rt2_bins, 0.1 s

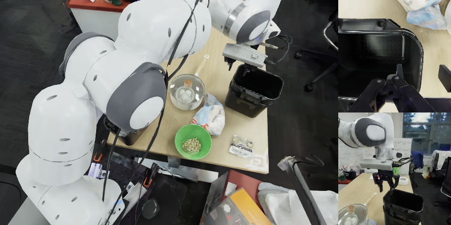R 646 -302 235, -3 -6 -100, 8 100 -6, 56. Camera 74 -262 885, 40 19 -90, 41 -91 -1

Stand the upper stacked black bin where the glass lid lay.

0 128 128 122 128 128 128 105
